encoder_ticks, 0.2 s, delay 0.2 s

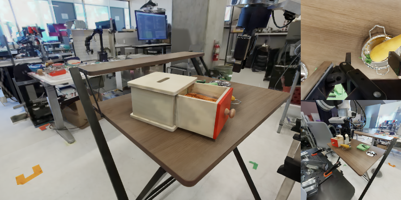R joints 23 16 -21 -135 13 156 -18, 539 4 126, 10 1 -100, -15 99 0, 62. Camera 354 550 235, 69 -62 -38, -68 -73 -3
2306,2231,1805,514,2198,3818,1843,62

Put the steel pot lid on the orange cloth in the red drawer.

2226,2320,1823,643,2228,3750,1751,62
